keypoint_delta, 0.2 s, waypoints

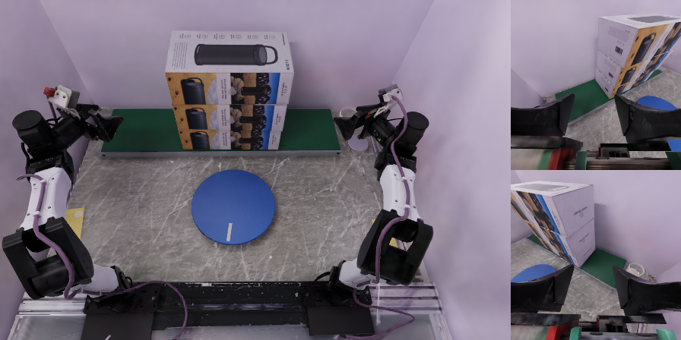R 300 639 625, -54 1 84, 84 1 53, 85. L -381 637 597, 46 1 89, 89 -2 -46, 85. Camera 956, 4 83 55, 100 -5 0

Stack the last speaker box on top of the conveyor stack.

done
